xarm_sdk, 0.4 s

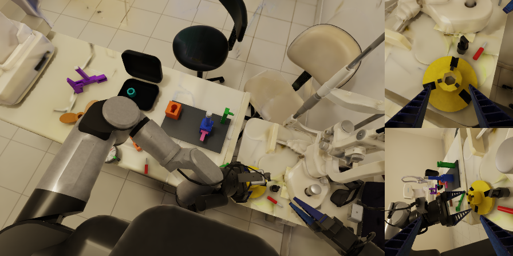R 241 -300 156, 53 79 -32, -6 -34 -94, 102. L 276 -181 51, 28 -65 -71, -92 -39 -1, 68. Camera 163 0 786, 32 10 -94, 31 -95 0
right.set_servo_cartesian([240.8, -300.5, 155.8, -108.7, -7.4, -31.4])
right.set_gripper_position(842)
left.set_servo_cartesian([275.7, -181.4, 50.8, -179.5, -44.8, -67.6])
left.set_gripper_position(559)

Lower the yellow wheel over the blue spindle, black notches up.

right.set_servo_cartesian([240.7, -300.6, 155.6, -108.8, -7.3, -31.4])
right.set_gripper_position(849)
left.set_servo_cartesian([282.6, -194.7, 36.2, -179.7, -44.7, -67.4])
left.set_gripper_position(560)
